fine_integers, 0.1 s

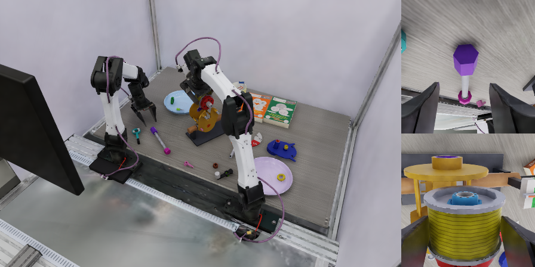R 321 60 225, 48 30 -83, 84 -45 32, 66. L 237 300 56, -4 -28 -96, 84 -53 12, 45. Camera -623 -412 1006, 65 33 -69, 45 -89 0
32082,5962,22490,25005,16458,9255,6642,23669,30028,5601,25529,13708,-2470,4461

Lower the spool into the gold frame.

32501,6505,20349,25006,16406,9591,2514,23669,30029,5601,25530,13708,-2470,4346
